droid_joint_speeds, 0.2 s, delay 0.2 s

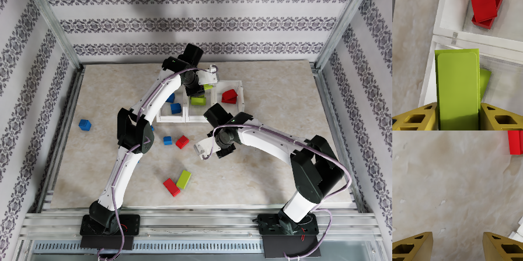R joints 41 96 66 -44 0 -77, 267 -68 87, 21 19 -96, 85 44 28, 41. L joints -27 145 147 -62 5 50, 512 -3 131, 39 -30 -87, -92 -22 -34, 31. Camera -163 -1 960, 49 1 -87, 0 -100 -1

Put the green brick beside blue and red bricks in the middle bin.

[0.00, 0.00, 0.00, 0.00, 0.00, 0.00, 0.56, 0.01, -0.01, -0.04, 0.04, 0.01, 0.00, 1.00]
